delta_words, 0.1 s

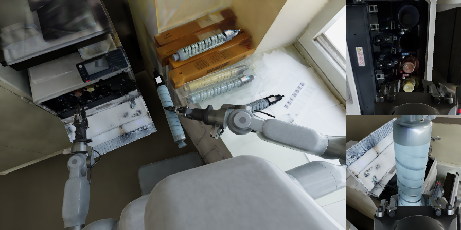R -18 710 291, -85 42 32, -47 -87 -11, 47. L -473 819 349, -19 -1 98, 0 -100 -1, 51. Camera 839, 0 94 35, 100 0 0

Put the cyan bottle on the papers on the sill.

R right 37 up 6 away 12 tipaway 1 cw 3 tipright 1 close 44 L left 8 down 5 away 20 tipnear 1 cw 1 tipright 1 open 1
